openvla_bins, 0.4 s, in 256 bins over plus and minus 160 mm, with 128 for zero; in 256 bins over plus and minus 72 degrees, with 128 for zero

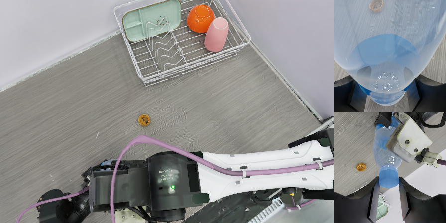R -102 138 527, -43 29 85, -90 -10 -42, 31. L -167 176 682, 53 -60 60, 70 71 8, 54. Camera 758, 0 -33 -94

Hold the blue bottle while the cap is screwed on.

125 128 127 105 144 176 0 127 127 128 128 128 128 40
